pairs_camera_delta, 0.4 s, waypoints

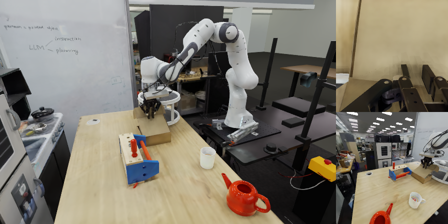R -104 27 1139, 0 92 39, -90 18 -41, 25. Camera 610, 0 -92 -39

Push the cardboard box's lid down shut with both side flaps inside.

position x=-3 y=+32 z=+28 rotation rx=+0.1 ry=-0.4 rz=-0.2 grip=+1
